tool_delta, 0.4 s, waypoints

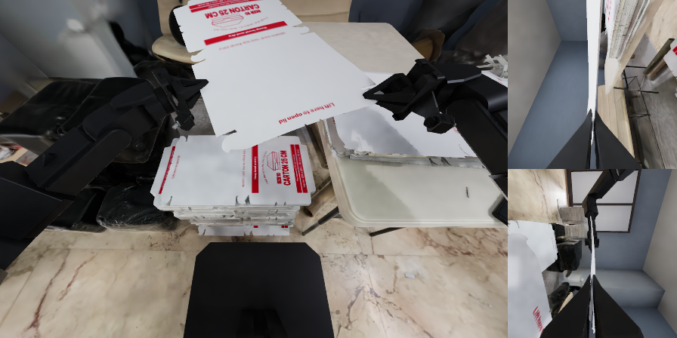R 241 214 298, -99 6 -9, -6 -100 -2, 2. L -120 235 373, 81 -5 58, 4 100 2, 2. Base. Camera 409, 1 87 50, 100 -1 0

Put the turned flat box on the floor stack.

R440508511504504491498 L556506438508456507498
